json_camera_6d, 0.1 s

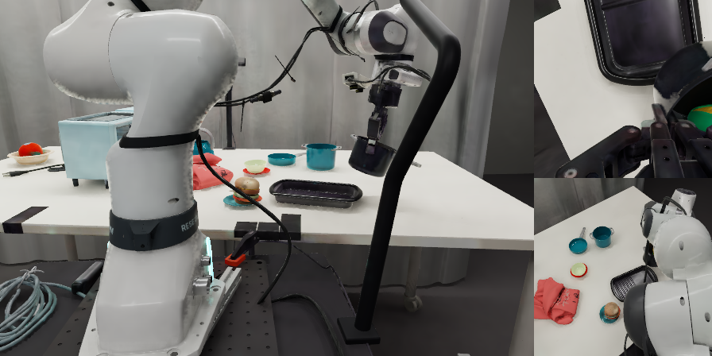R 273 -76 935, -19 96 21, 45 -11 89, 5. Camera 338, 0 -96 -28
{"arm": {"position": [0.273, -0.076, 0.935], "rotation": [-0.873, -0.265, 0.410, 0.449, -0.109, 0.887], "gripper": 0.005}}

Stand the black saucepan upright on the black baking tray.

{"arm": {"position": [0.215, -0.080, 0.924], "rotation": [-0.867, -0.185, 0.462, 0.492, -0.174, 0.853], "gripper": 0.000}}
